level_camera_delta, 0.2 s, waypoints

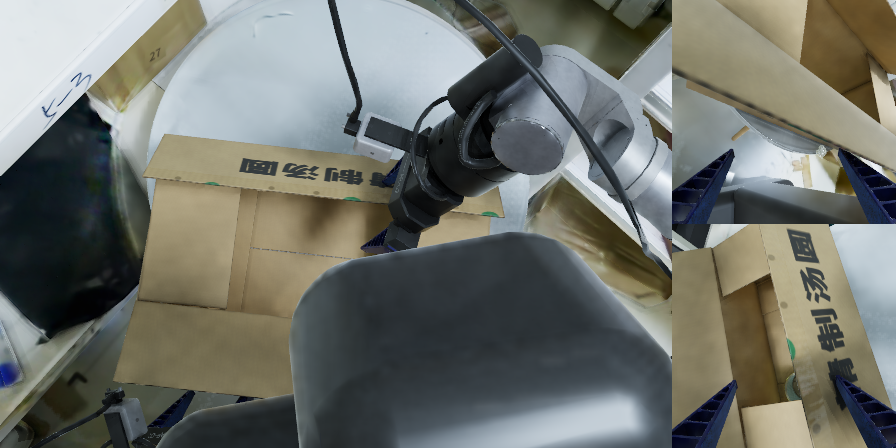R 51 945 201, -57 81 -16, 28 37 89, 101. L -151 1032 -15, 34 56 76, 80 -59 7, 103. Camera 1196, 0 98 19, 100 0 0

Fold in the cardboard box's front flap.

R498510496499496501501 L500489508501501501500
